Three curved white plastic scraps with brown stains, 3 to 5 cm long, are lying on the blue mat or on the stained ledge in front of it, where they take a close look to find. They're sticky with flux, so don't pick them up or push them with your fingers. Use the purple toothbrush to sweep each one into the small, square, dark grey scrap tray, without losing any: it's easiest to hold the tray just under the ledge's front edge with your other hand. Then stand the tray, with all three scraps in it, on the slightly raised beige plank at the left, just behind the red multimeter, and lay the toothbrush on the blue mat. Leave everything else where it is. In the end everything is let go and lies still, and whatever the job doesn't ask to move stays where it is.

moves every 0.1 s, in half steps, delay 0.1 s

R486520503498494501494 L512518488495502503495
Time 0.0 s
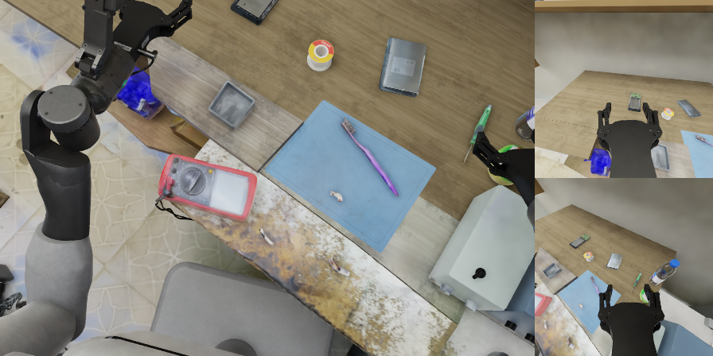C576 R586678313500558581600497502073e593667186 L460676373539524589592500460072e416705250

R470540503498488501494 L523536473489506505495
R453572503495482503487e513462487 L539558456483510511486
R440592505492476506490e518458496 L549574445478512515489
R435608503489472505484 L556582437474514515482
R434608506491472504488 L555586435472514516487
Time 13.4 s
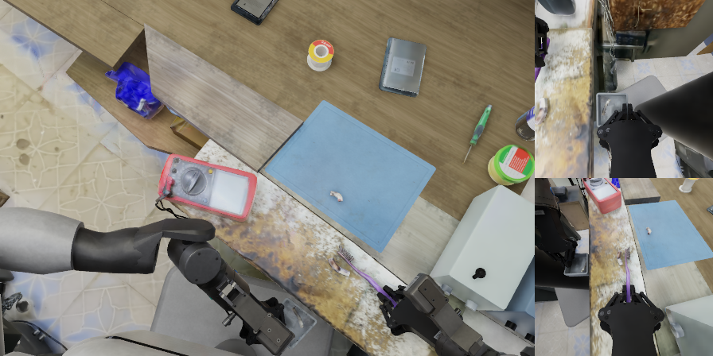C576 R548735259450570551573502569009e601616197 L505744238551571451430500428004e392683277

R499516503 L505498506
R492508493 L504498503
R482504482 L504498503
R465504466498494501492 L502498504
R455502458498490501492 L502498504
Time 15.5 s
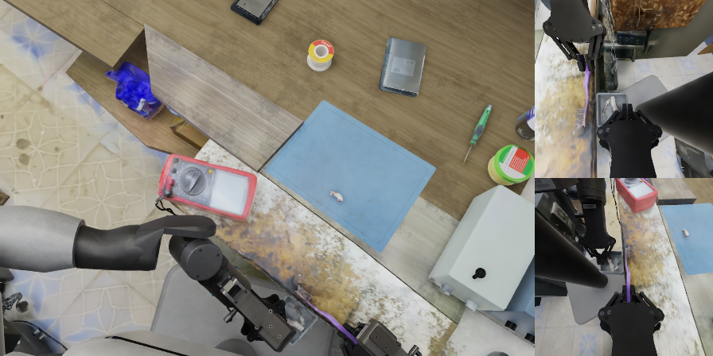C576 R531736245447571547568502573009e602620196 L505744239551571451430501428004e392683277

R537484625502532499492
R539488628501532497492
R540492627501532497492
R539490628504532498492
R533492604504526498492
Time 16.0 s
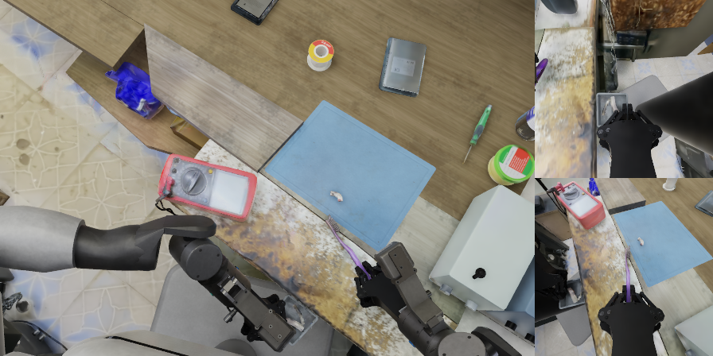C576 R541734273464574557586503551009e602630190 L505744239551571451430501428004e392683277

R527490582504520500492
R516494546503512501492
R505494520
R503498505
R504498503
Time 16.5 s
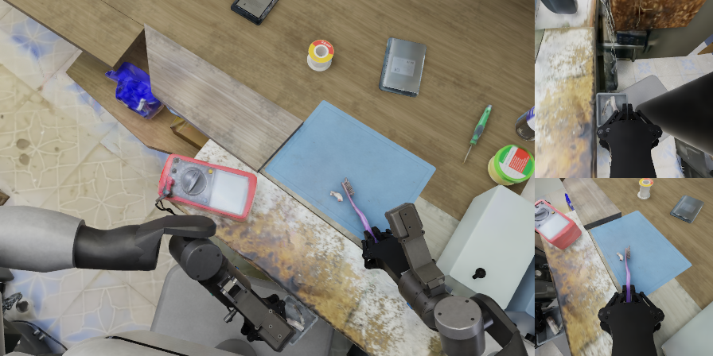C576 R545733286471573562592502540009e600646185 L505744239551571451430501428004e392683277

R504498503
R502498504
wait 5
R500516504 L492500493
R499530507503502501492 L481500485
R498526501 L462500501
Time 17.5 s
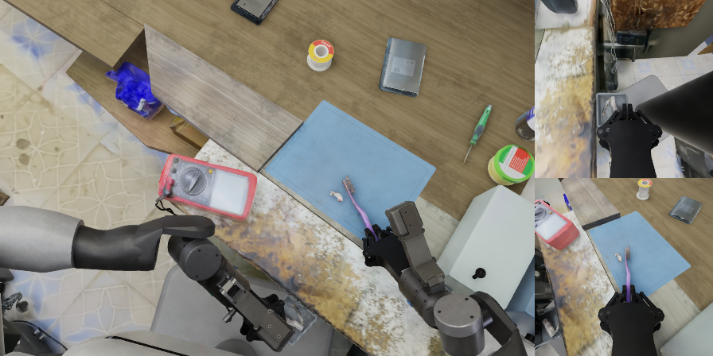C576 R545735287472572563592501540009e600648184 L504744239551571451431501428004e391682277

R496516497 L450500520
R483508493 L443500537
R469504486500496500492 L443498542
R449502478498488501492 L443500544
R440502474498482501492 L444500545
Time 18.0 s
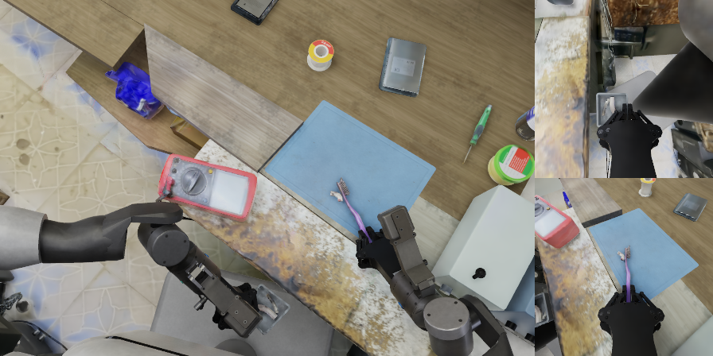C576 R542738286471572563591501541009e598653183 L491744245551570451430501428004e381676275

R434500470499478503492 L452502544
R436500469499476503492 L460504545
R438500466500476500492 L468502540
R440500465500476500492 L474502537
R441500462499476503492 L491500527
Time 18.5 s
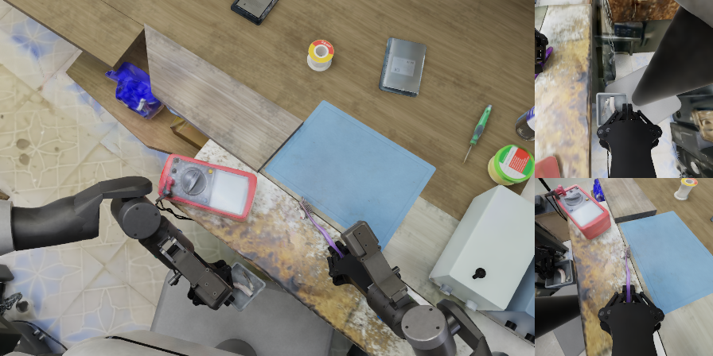C576 R527738279460572556582500558009e597656183 L481744255551570451430501428004e374669274

R444498463499474503492 L504500518
R447498459498472501492 L506500508
R451498459500472500492
R458498465500474500492
R464498469499478503492
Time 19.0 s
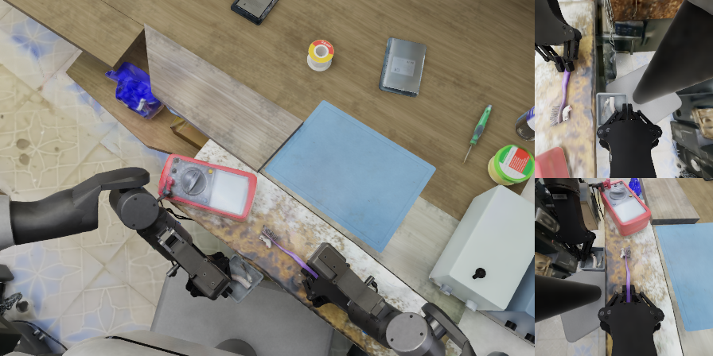C576 R516738270449572546567501574009e597658184 L481744258551570451430500428004e374669274

R480498483501488502492
R492500493
R496500497
R496500497
hold
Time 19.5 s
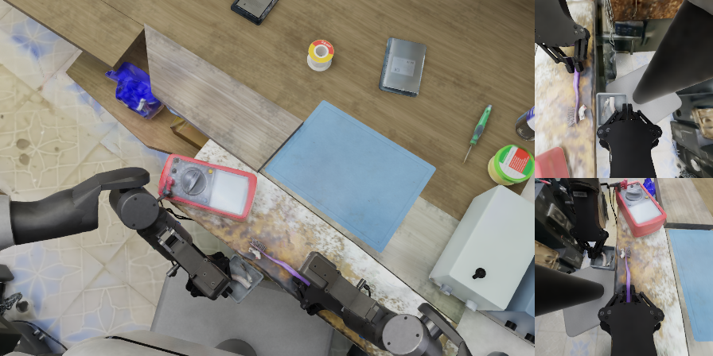C576 R511738267444572541560501580009e597658184 L481744258551570451430500428004e374669274

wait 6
R492498488
R484498477
R480500469
R480500469
R488500481
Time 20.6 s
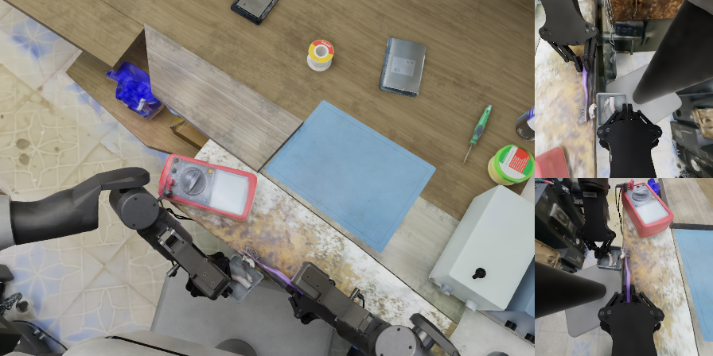C576 R508738262444572541560501580009e597657184 L481744258551570451430500428004e374669274

R496500493
hold
hold
hold
hold
